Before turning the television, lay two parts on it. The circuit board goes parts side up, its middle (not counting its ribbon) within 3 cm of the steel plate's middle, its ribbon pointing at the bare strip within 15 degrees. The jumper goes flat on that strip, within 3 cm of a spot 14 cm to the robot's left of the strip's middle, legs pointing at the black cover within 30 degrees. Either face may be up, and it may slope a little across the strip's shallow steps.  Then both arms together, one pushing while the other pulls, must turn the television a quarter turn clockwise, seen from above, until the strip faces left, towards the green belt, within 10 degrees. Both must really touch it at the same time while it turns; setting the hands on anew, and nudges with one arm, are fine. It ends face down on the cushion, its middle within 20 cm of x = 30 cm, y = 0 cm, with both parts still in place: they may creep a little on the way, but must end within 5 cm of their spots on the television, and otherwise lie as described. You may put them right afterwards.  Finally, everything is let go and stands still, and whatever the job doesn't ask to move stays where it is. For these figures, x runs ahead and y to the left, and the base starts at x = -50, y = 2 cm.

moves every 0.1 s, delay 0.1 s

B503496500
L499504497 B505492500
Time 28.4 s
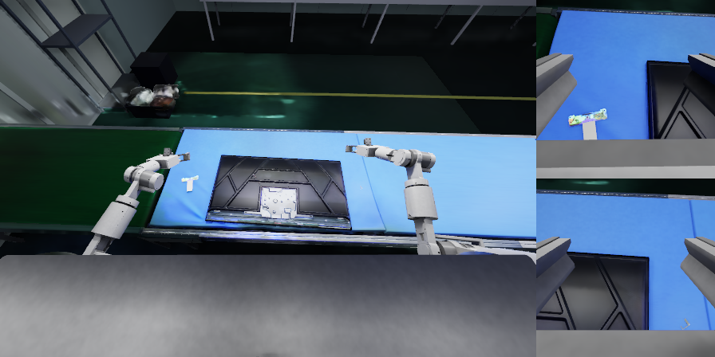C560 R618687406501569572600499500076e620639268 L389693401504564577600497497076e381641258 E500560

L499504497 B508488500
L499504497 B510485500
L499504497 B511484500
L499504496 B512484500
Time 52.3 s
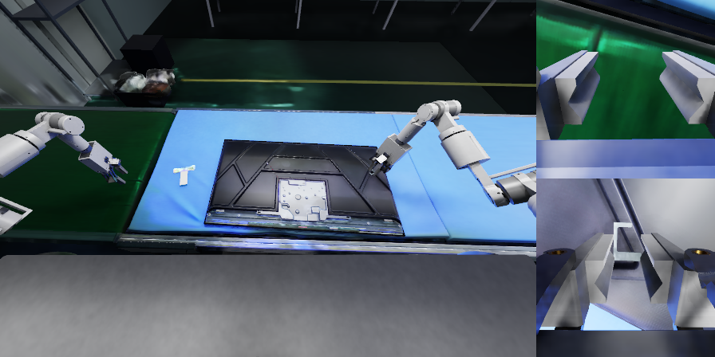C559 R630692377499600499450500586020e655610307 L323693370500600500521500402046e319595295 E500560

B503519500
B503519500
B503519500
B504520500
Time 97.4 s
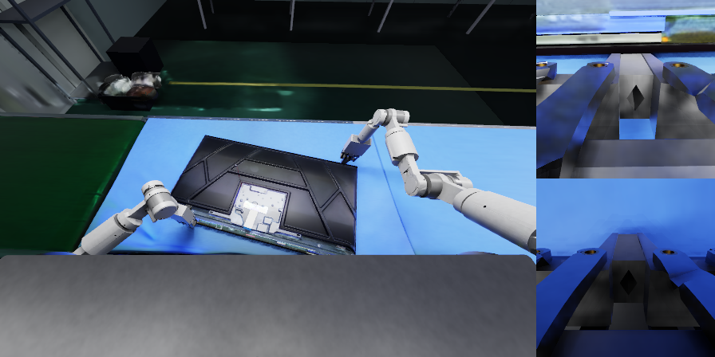C559 R605705400499599512596504474000e612616315 L412707312498600499596502471000e367634259 E500560

R504501493498502500500 L499499512
R503502494 L499499512501503500500
R502502494499502500500 L499500511
R502501493498502500500 L499500511501502500500
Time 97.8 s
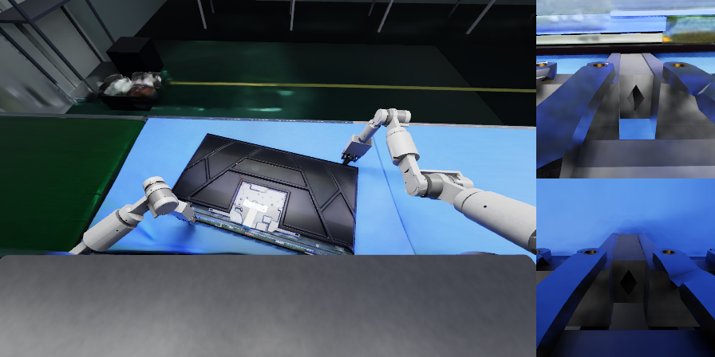C559 R606705399499599510596504471000e612616315 L411707316497600499595503468000e366634262 E500560

R503501493498502500500 L499499512
R503502492498502501500 L499499513501502500500
R503502493498502501500 L499499513
R503501494 L499500512501502500500
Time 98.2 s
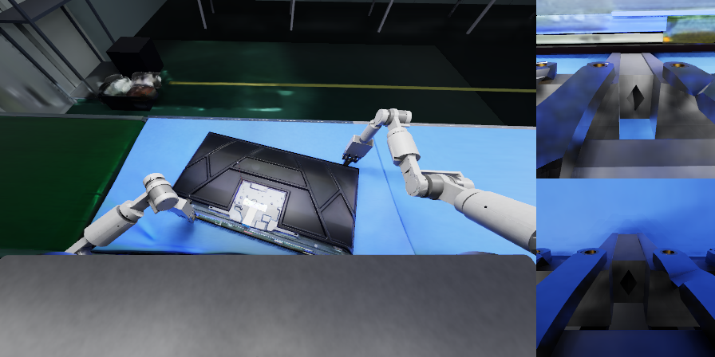C559 R607706398499600509595504469000e613616315 L410707319496600499594503466000e366633264 E500560

R503501493498502500500 L499500512501503500500
R503502493498502500500 L499499512
R503502493498502500500 L499499512501502500500
R503501493 L499500512
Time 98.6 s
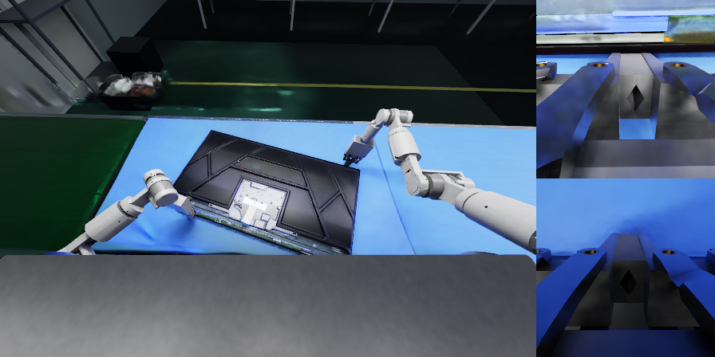C559 R608706396499600507594503467000e613616315 L409707323496600500593504464000e365633267 E500560

R502501493498502500500 L499500512501502500500
R502501493498502500500 L500499513501503500500
R503501493 L500499513e504500509
R503501493498502501500 L501499522502503500500e505500512
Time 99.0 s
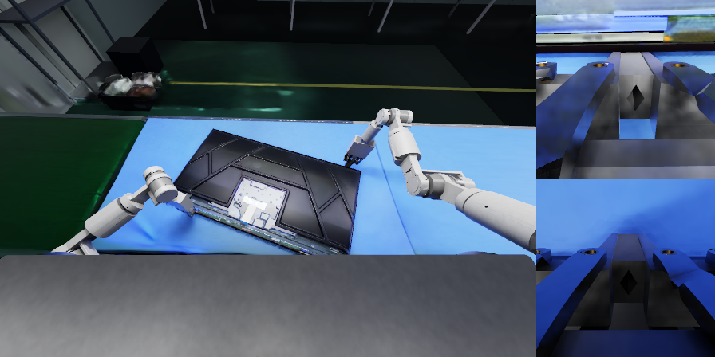C559 R609706395500600506594502465000e613616315 L408706326496600500592504462000e365632270 E500560

R503502493498502501500 L500499517e503499511
R503501493498502500500 L500500518501502500500
R502501493 L502502536504503500500e505499519
R503501493498502500500 L501500522e505500512
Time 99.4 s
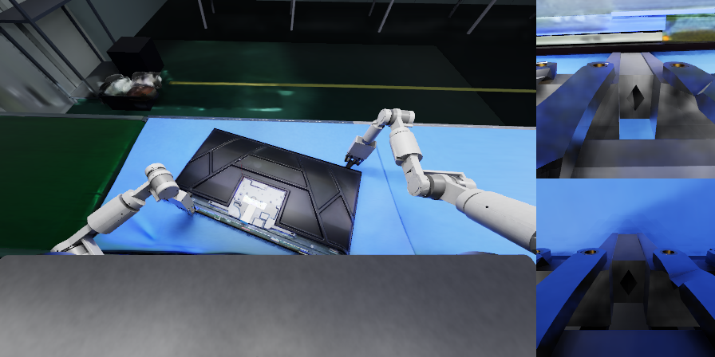C559 R610706393499600504593502463000e614616315 L408706327495600499591504459000e365632273 E500560

R502502493 L501502538505502500500e506499518
R502501494498502500500 L501499522502502500500
R502501494 L501499512
R503501493498501500500 L500499512501502500500
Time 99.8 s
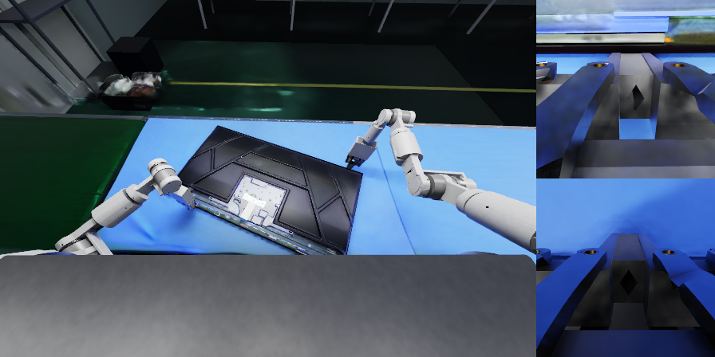C559 R611706392500600502592501460000e614616315 L407707334494600500590506458000e366631276 E500560

R502501492498502501500 L501500512501503500500
R502501492 L501500513501503500500
R502501492 L501500513
R502501493500501500500 L501499512501502499500
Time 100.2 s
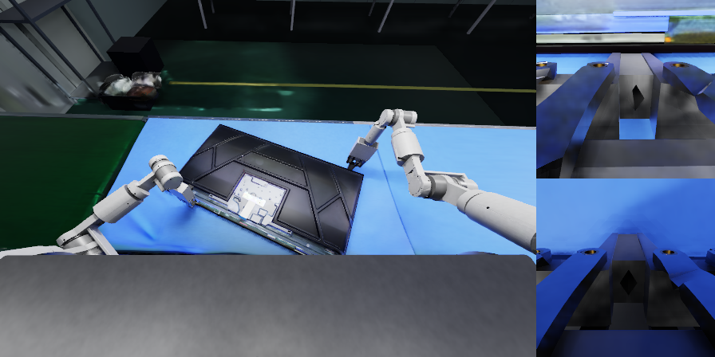C559 R612706390499600501591501459000e615616314 L406707337494600501589506455000e366631279 E500560

R502501493500502500500 L501499512
R502502493 L501500512501502500500
R501501493499502500500 L501499513501503500500
R501501493 L501499512
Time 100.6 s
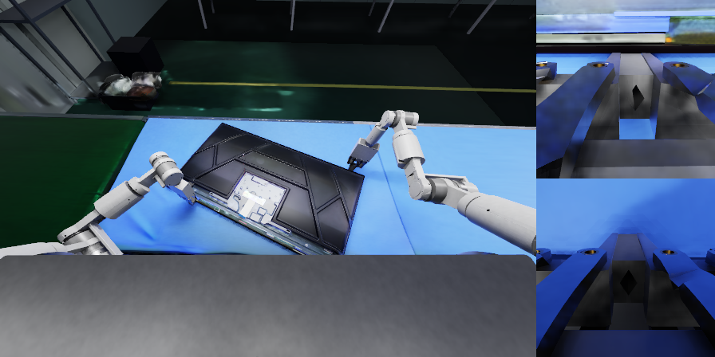C559 R612706389500600502590501457000e615618312 L406706341494600501588506453000e366630282 E500560

R501501492 L502499522502503500500e503498512
R502501493499501501500 L502499517502503500500
R502502493499502501500 L501499513
R502501493 L501500512501502500500
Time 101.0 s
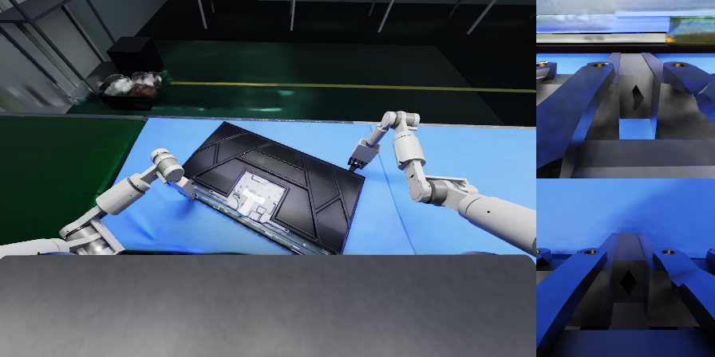C559 R613706387499600501589501455000e616618311 L405707345493600502587507451000e367629284 E500560

R501501492500501500500 L502500512
R501501492500502500500 L502500512501503500500
R502501492 L501499512501503500500
R502501493 L501499512
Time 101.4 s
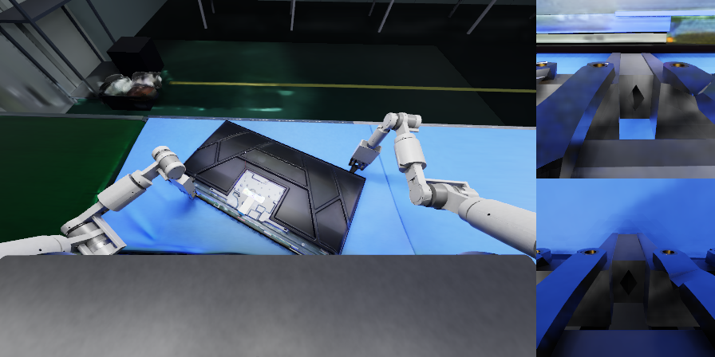C559 R614706386500600502588501453000e616620309 L405707348493600502586507449000e367628287 E500560

R501502494 L502499509
R500501494499501500500 L502500509500502500500
R501501494 L502500510
R501501494499501501500 L503499510
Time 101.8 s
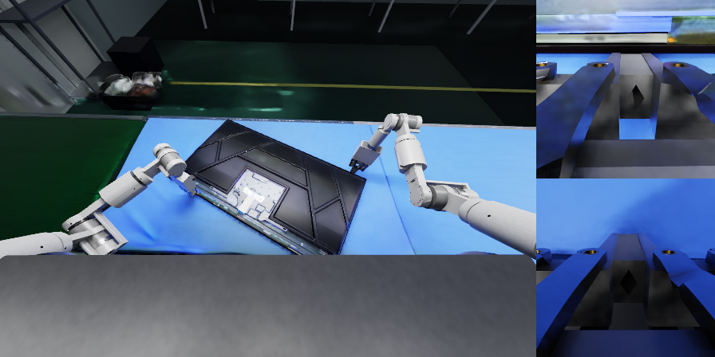C559 R614706385500600502588501452000e616620308 L405707351493600502585507447000e367627289 E500560

R501501494 L502499508501502500500
R501501494499501500500 L502499508
R501501495 L502500508
R500501495 L501500508
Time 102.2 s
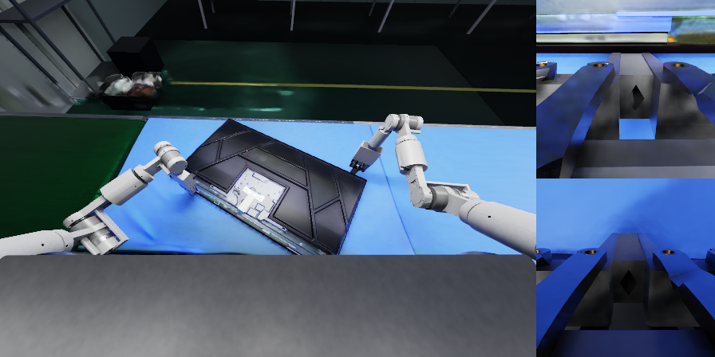C559 R614706384500600501587501451000e616621308 L405707353492600502584508446000e368627291 E500560

R500501495 L502499506
R501501495500501501500 L502499506501502500500
R501501495 L502500507
R501501495 L502500507
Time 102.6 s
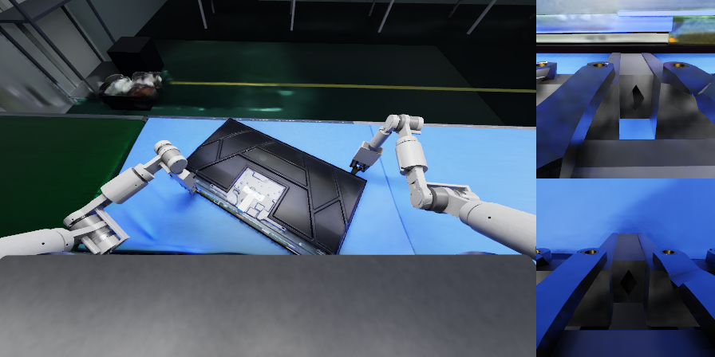C559 R614706383499600502587501451000e617621307 L404707354492600503583508445000e368626292 E500560

R501501495499501500500 L502499507
R500501495 L502499507
R500501495 L503500506
R500501495 L503500506501502500500
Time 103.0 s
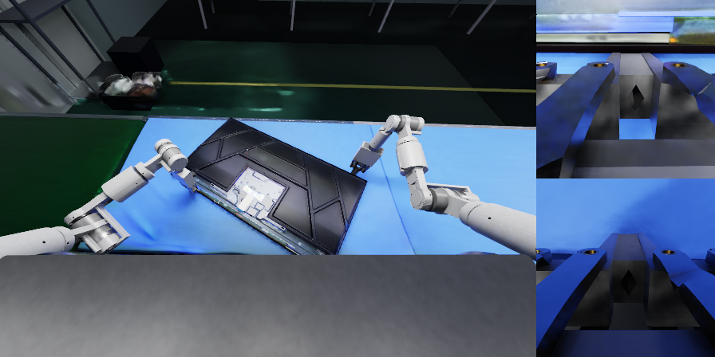C559 R615706383500600502587501450000e617622307 L404707356492600503583508445000e368626293 E500560

R501502495 L503499506
R501501495 L502499507
R500501495499501500500 L502500507
R500501495 L503500507
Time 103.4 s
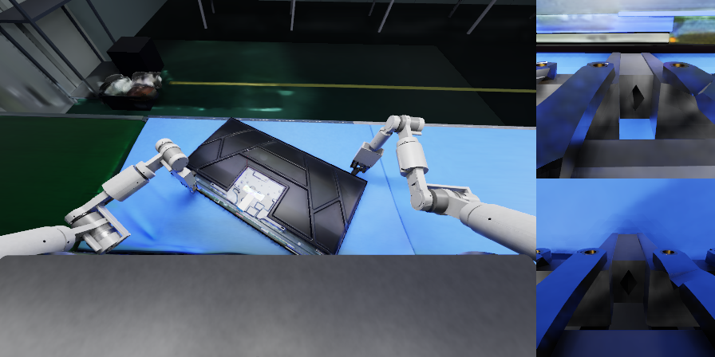C559 R615706382500600502587501450000e617622306 L404707357492600503583508444000e368626294 E500560

R500501495 L503499507
R500501496 L502499505
R500501496 L502500504
R500501496 L503500503
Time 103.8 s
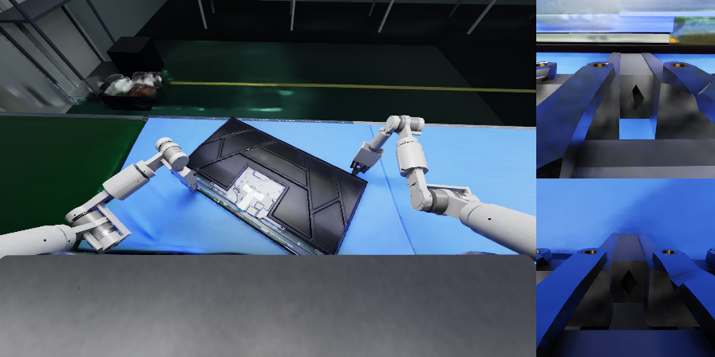C559 R615706382500600501586501449000e617622306 L404707358492600503583509444000e369625295 E500560

R500501496 L503499503
R500501496 L503499504
R500501496 L502500504
R500501497 L502500503
R500501496 L503499503
R500501496 L503499504
R500501496 L502500504
R500501497 L502500503
R500501497 L502499503
R501501495500501501500 L502499507501502500500
R501501493 L502500511
R500502492499502500500 L503500513501503500500
R501502492 L503499512501503500500
R501501492 L503499512
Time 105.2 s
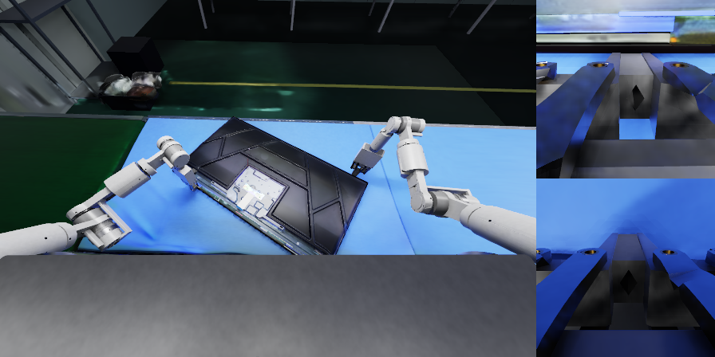C559 R615706381500600502585501448000e617623305 L404707360491600503581509442000e369625296 E500560

R501501492499501501500 L502499512501502500500
R500501493499502501500 L503499513
R500501493 L503500513501502500500
R500501492500502500500 L503499513
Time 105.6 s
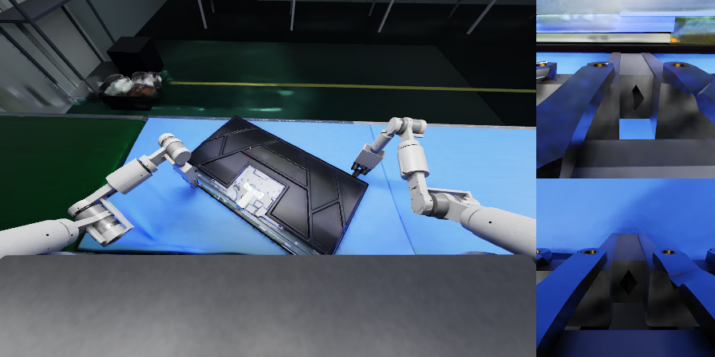C559 R615706379500600501584501446000e617624303 L404707364491600504580510441000e370623299 E500560

R501501492 L503499512501503500500
R501501492 L503500512501503500500
R500501493499501501500 L503499512
R500502492 L503499512501502500500
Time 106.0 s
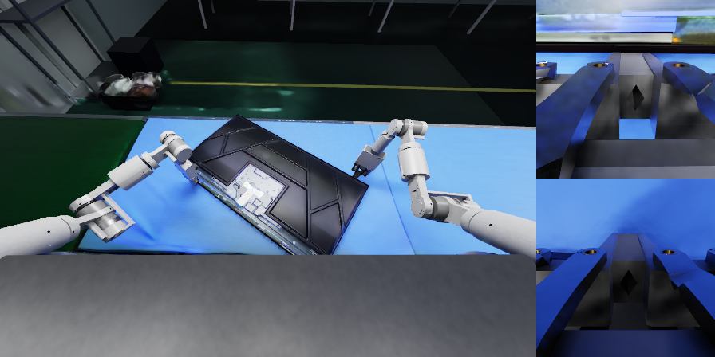C559 R616706377500600502583501445000e617625301 L404707368491599505578510439000e371622301 E500560

R500501493499502500500 L503499512
R500501492 L503499512501502500500
R500501493 L503499512501503500500
R501501492500501501500 L504499512
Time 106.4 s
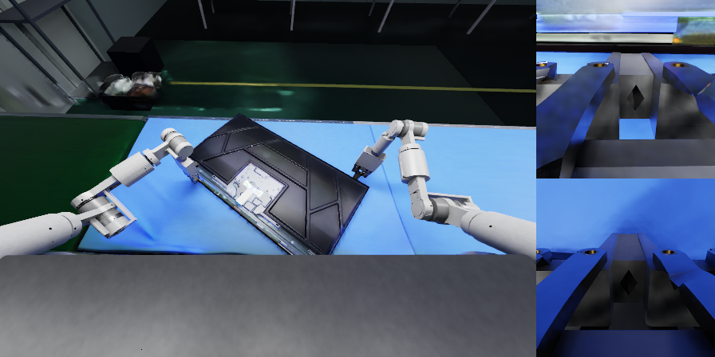C559 R616706376500600501582501443000e617625300 L404707371490599505577511437000e372621304 E500560

R501501492500502501500 L504499512
R500501492 L504500513501502500500
R500501493499501500500 L503500512501503500500
R500501492 L504499512
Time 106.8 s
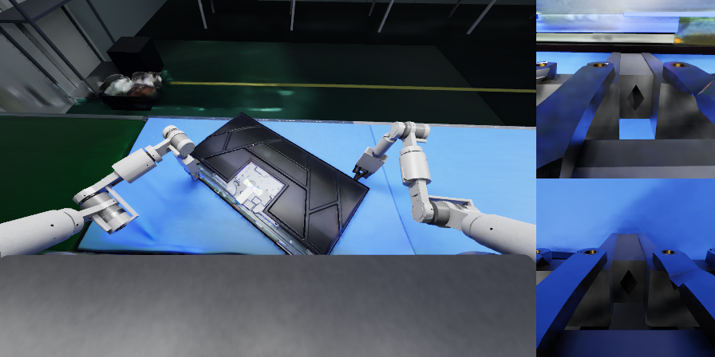C559 R616706374500600502581501442000e617626298 L404707375490599506575511435000e373620306 E500560

R500501492499502500500 L504499512501502500500
R500501492 L503499513
R500501493 L503499514501503500500
R500501493500501501500 L504499513501503500500
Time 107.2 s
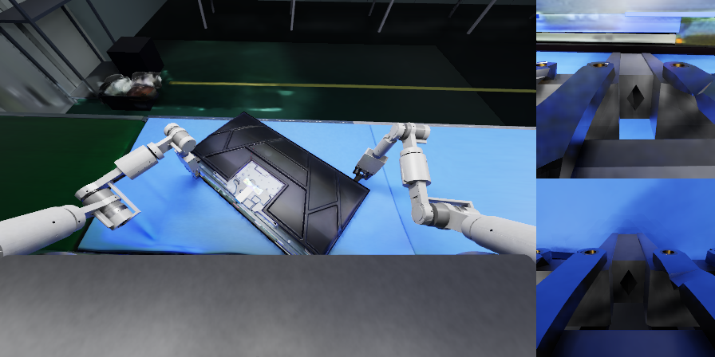C559 R616706372500600501580500440000e617627297 L404707379490599506574512433000e374618309 E500560

R500501493 L504499512
R499501492499502500500 L504499512501502499500
R499501492 L504499512501502500500
R499501493 L504499512501502500500
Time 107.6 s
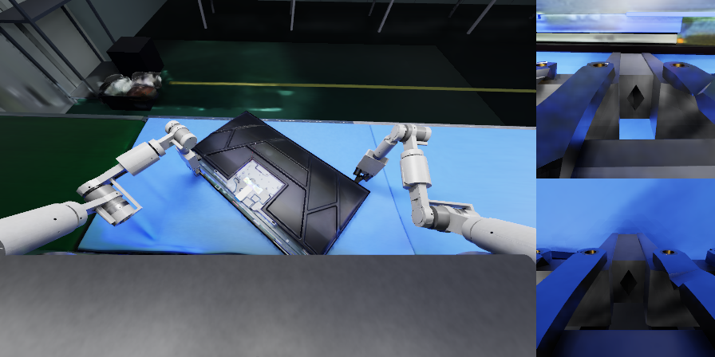C559 R616706370500600501579500439000e617628295 L404707382490599507572512432000e376617311 E500560

R500501493500501501500 L505499512502502500500
R500501493 L505500512501502500500
R499501492499502501500 L504500512501502500500
R499501492 L505499512501503500500
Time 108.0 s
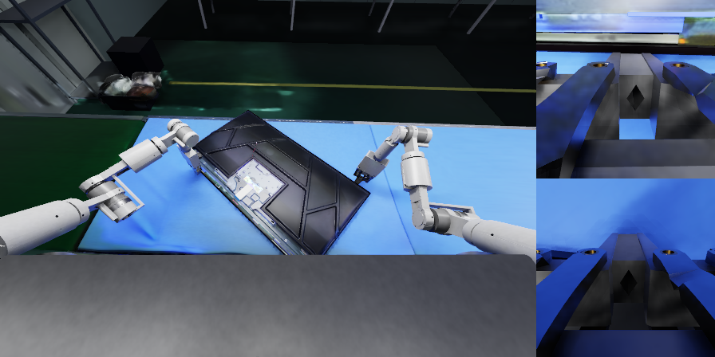C559 R616706369500600501578501438000e617629294 L404707386489599508570513430000e378615314 E500560

R499500493 L505499512
R499501493500501500500 L505499512501502499500
R500501493 L505499512
R500501493500502500500 L505499512501502500500
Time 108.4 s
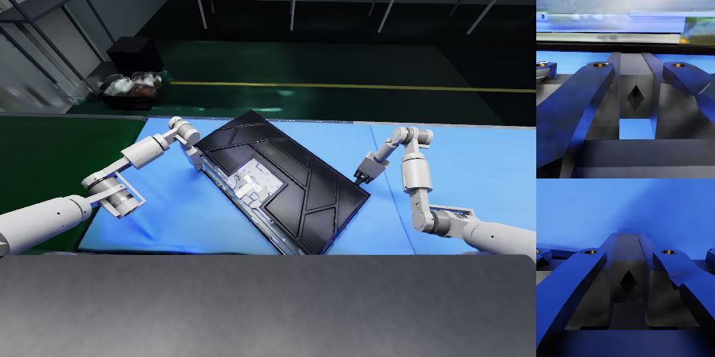C559 R616706367500600501577501437000e617629292 L405707389489599509568514428000e379614316 E500560

R499501492 L505499512
R499501493 L505499512501502500500
R498500493499501501500 L505499512501503500500
R499501493 L506499512
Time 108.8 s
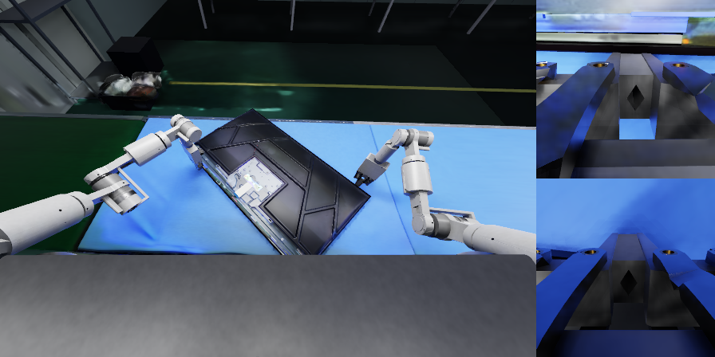C559 R616706365500600501576501435000e617630290 L405707393488599509566515427000e381612318 E500560

R498501493499502501500 L506499512502502499500
R499501493 L505499512
R499500493 L505499512501502500500
R499500493500501500500 L506499512
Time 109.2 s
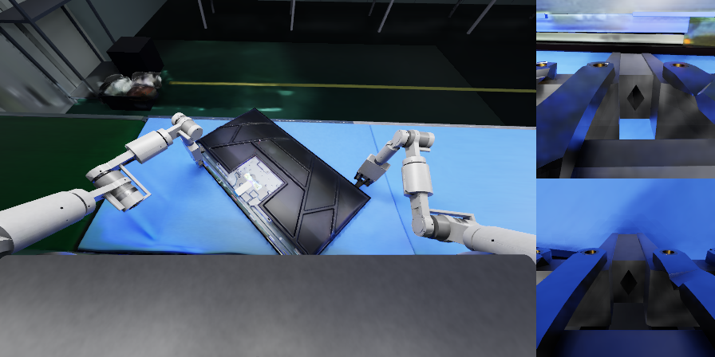C559 R616706363500600501575501434000e617631289 L405707397489599511565516425000e383610320 E500560

R499501492 L506499511501502500500
R499501493500502501500 L505499512501503500500
R499501493 L504499513
R499501492 L505499513502502500500
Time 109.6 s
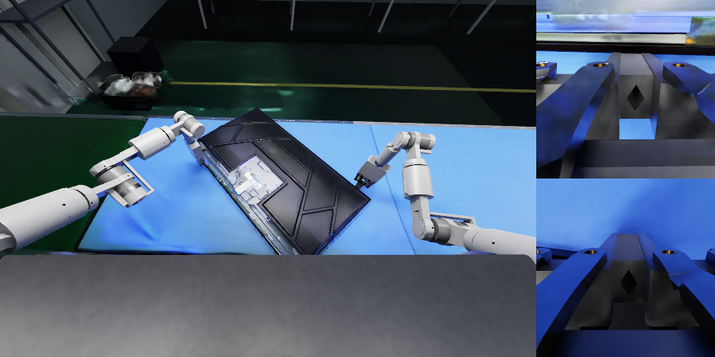C559 R615706362500600501574501432000e617631287 L406707400488599511562516424000e386608322 E500560

R498501493499501500500 L506498512
R498501493 L506499512502502500500
R498500493499501500500 L506499512502502501500
R499501493 L506498513503502501500
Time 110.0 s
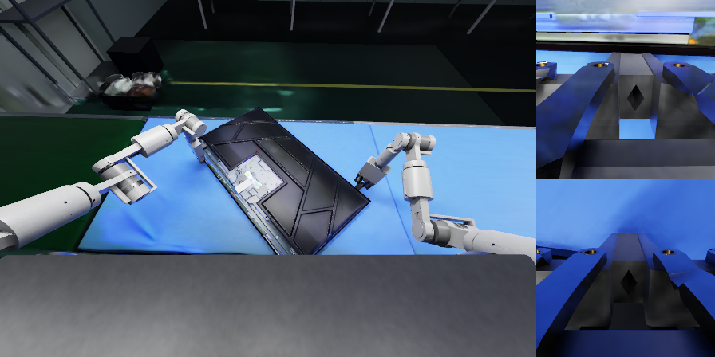C559 R615706360500600501573500431000e616632286 L406707404487598513561518423000e388606324 E500560

R498501492500501501500 L505498513503502501500
R498501492 L505499513503502501500
R498501493499502501500 L506499512503502501500
R498501493 L506499512503502501500
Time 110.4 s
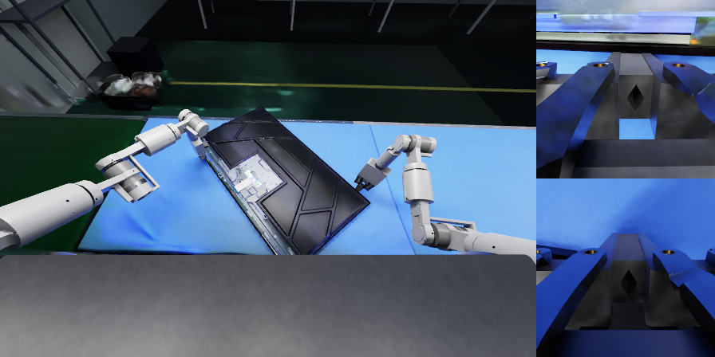C559 R615706358500600501572501430000e616632284 L407706408485597517558522422000e391605325 E500560

R499500493 L505499512503502501500
R499500495 L504499510
R499501495500501500500 L505499509502501501500
R498501494 L505499510502502501500
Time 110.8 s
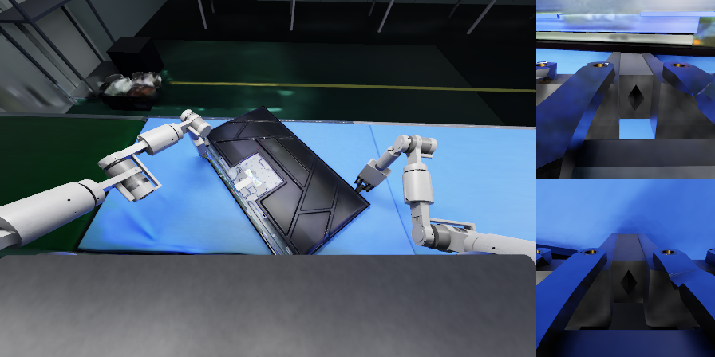C559 R614706357500600501571501430000e616633283 L407706411484597520556525421000e393605326 E500560

R499501494 L506499508
R499501494500501501500 L506499507502501500500
R498501494 L506498508
R498501494 L505499508502501501500
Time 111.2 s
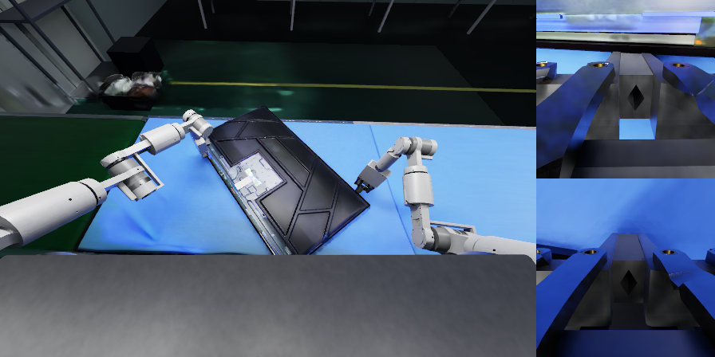C559 R614706356500600501570501429000e615633281 L408706413483596522554528421000e395604326 E500560

R498501495499501500500 L505499508502502501500
R499500495 L506499508
R498500495 L505499507502501500500
R498501495 L506499507e503502500
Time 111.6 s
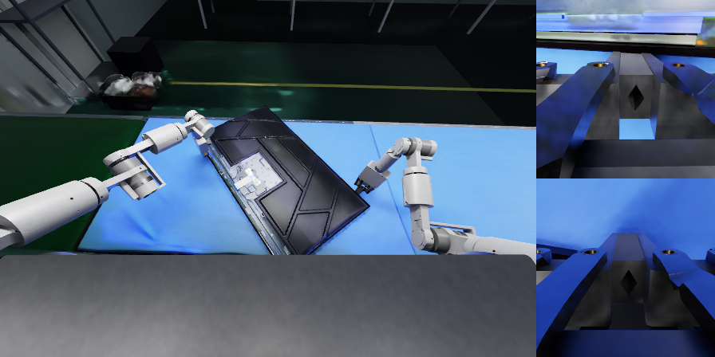C559 R614706354500600501569500428000e615633281 L408706415481595523553530420000e397603327 E500560

R499501496 L505500505
R499501496 L505499506502501500500
R498501496500501501500 L505499506
R499501495 L505499506
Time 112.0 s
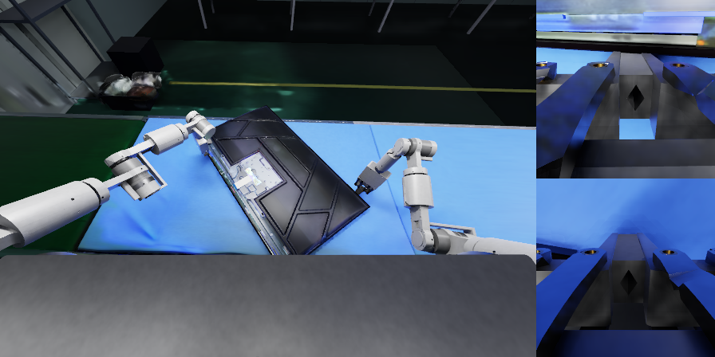C559 R614706354500600501569501428000e615634280 L409706416481595525552531420000e398603326 E500560

R499501495 L505499507501501500500
R498500495 L505499506
R498500495499501500500 L506499506502501500500
R498501494 L506499506
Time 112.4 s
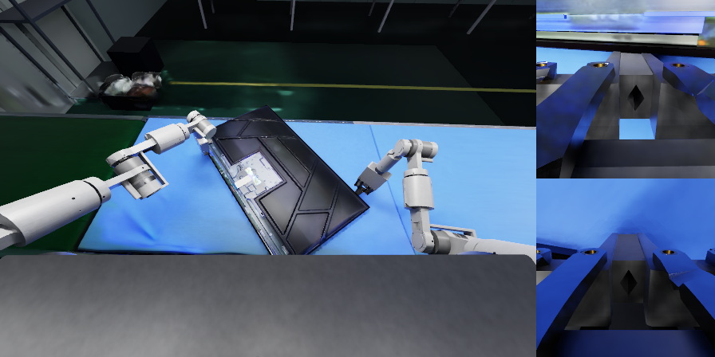C559 R613706353500600501569501427000e615634279 L409706417480595526551533420000e399603327 E500560

R498501494 L505499507502501500500
R498501494 L505499507
R498501496 L505499505
R498501497 L505499504
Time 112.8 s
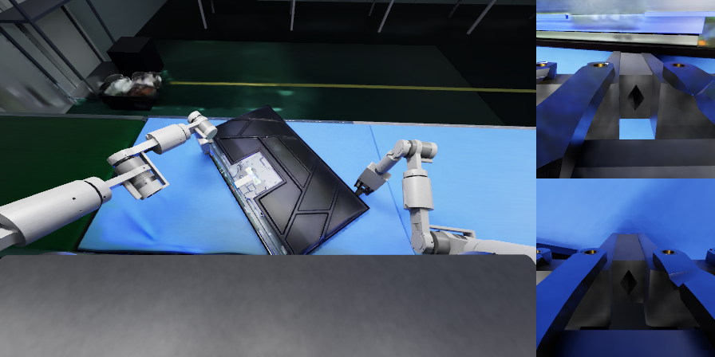C559 R613706352500600501568500427000e614634279 L409706419480594528550534420000e400602327 E500560

R499500497 L504499503
R499500497 L504499503
R499501497 L505500503
R499501497 L504500503
R499500497 L504499503
R499501497 L504499503
R499501497 L504499503
R499501497 L504500503
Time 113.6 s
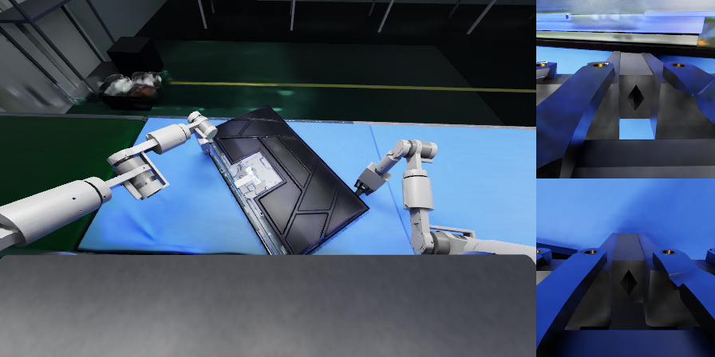C559 R613706352500600501568500427000e614634278 L409706419480594528549534420000e400603327 E500560

R499501497 L504499503
R499500498 L505499503
R499500497 L504500503
R499501497 L502499501
R499501497 L500498500
R499501497 L494498496
R499500497 L488498493
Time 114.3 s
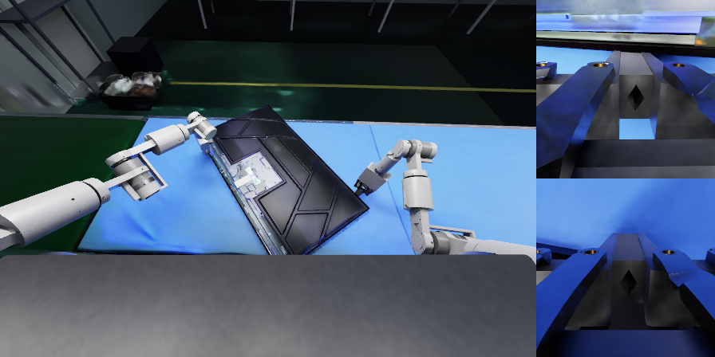C559 R613706352500600501568501427000e614634278 L410705418481594528549534420000e397604326 E500560

R499500497 L484498487
R499501497 L482498482
R500501498 L501500465498500499500
R500501498 L520501450496500497500
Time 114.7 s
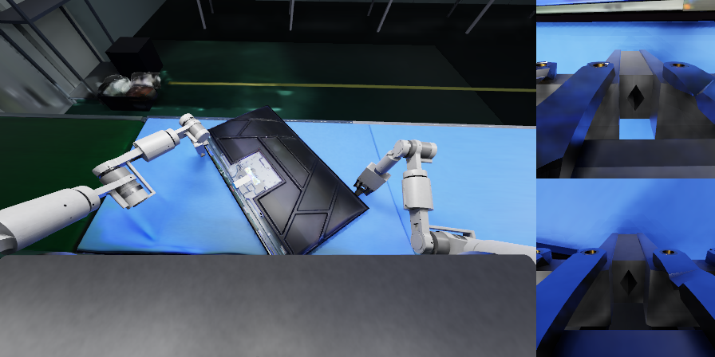C559 R612706352500600501568501427000e614634278 L406703412482594529550534420000e387610321 E500560

R500501498 L529502444495501497500
R499501498 L530502445495500497500
R499501498 L532501446495500497500
R500500498 L533501445495500497500
